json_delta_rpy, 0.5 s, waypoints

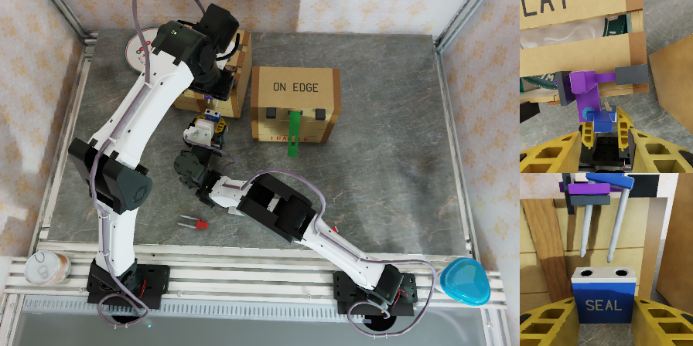R 419 119 69, 97 -24 1, -24 -97 -2, 38. L 438 102 192, 32 3 -95, -24 -96 -11, 37. Camera 10 -29 844, 32 2 -95, 3 -100 -1

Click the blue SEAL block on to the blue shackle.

{"right": {"position": {"x": 0.3, "y": 0.9, "z": 0.5}, "rotation": {"roll": 0.1, "pitch": -0.1, "yaw": 0.2}, "grip": 0.00}, "left": {"position": {"x": 8.1, "y": 1.0, "z": -17.1}, "rotation": {"roll": 3.3, "pitch": -0.6, "yaw": -2.6}, "grip": 0.38}}
